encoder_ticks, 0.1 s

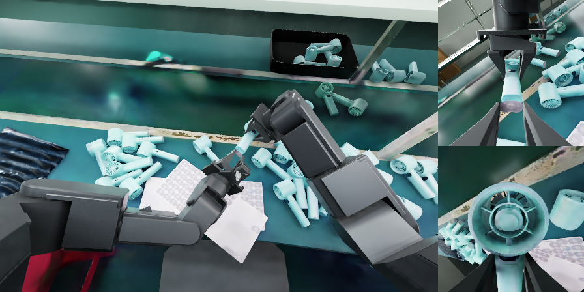R joints -25 9 31 -87 -53 -65 76, 551 -73 151, 12 45 -88, -53 -73 -44, 30. L joints 30 -23 -101 96 7 58 -18, 462 -23 175, 85 -49 -19, -52 -72 -46, 27. Torso joints 29. Base. Camera 217 26 657, 50 0 -87, 0 -100 0
1759,2149,2396,1060,1448,1306,2910,30,2387,1790,897,3136,2129,2711,1847,27,29,0,0,2048

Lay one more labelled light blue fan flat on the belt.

1759,2149,2396,1060,1448,1306,2910,0,2387,1790,897,3135,2133,2710,1848,24,29,0,0,2048
